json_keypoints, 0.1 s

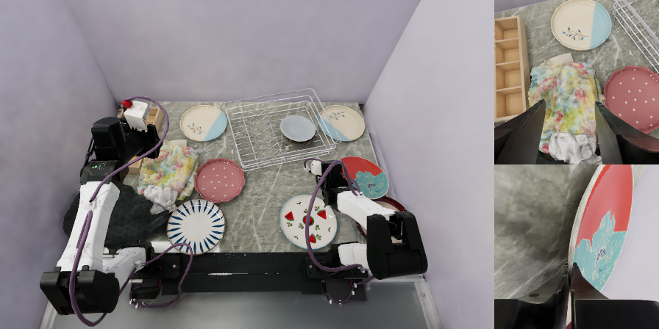R 280 -371 63, 61 -39 -69, 46 -53 71, 5. L 326 281 280, 87 -23 -43, -26 -97 0, 54. Camera -174 3 955, 52 -2 -85, -1 -100 2
{"right": {"points": [206.4, -324.2, 145.6, 274.4, -364.6, 54.6, 285.6, -377.7, 72.1]}, "left": {"points": [221.8, 308.6, 331.9, 316.7, 244.9, 279.9, 335.9, 316.4, 280.1]}}

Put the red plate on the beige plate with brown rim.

{"right": {"points": [192.1, -331.4, 193.2, 256.0, -398.0, 115.9, 260.9, -409.0, 131.9]}, "left": {"points": [222.1, 308.7, 331.9, 317.0, 245.0, 279.9, 336.2, 316.4, 279.9]}}
